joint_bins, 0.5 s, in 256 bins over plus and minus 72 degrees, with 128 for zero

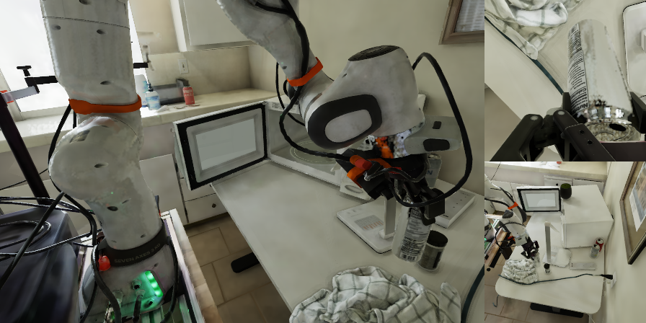R joints -12 9 -13 -139 10 172 -10, 537 -256 185, 36 -16 -92, 41 91 0, 57. Camera 57 -472 518, 36 83 -42, 90 -43 -9

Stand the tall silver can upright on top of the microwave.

129 128 127 128 125 127 131 161
